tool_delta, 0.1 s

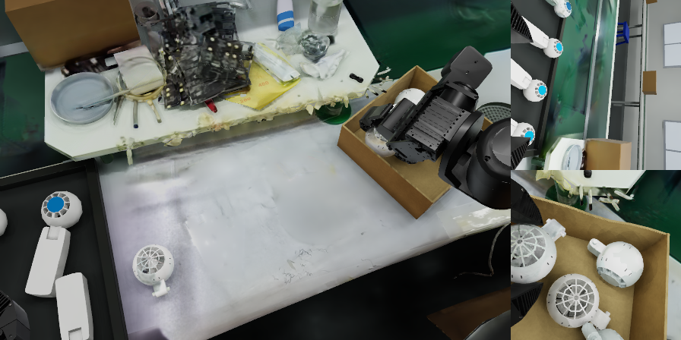R 223 671 433, -4 88 46, 77 32 -55, 62. L -334 500 109, -52 27 81, 85 2 53, 94. Camera 730, 0 88 48, 100 0 0

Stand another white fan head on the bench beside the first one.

R507490484502500500491
